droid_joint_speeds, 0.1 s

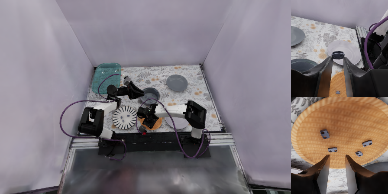R joints 69 106 71 -51 0 -75, 150 -1 39, 2 6 -100, 58 81 6, 28. L joints -15 83 37 69 73 -35, 261 63 258, 3 -99 10, -97 -1 23, 21. Camera -179 38 941, 51 1 -86, -2 -100 -2

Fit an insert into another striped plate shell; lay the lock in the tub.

[0.00, 0.07, -0.01, -0.01, 0.01, -0.06, 0.71, 0.00, 0.00, 0.00, 0.00, 0.00, 0.00, 1.00]
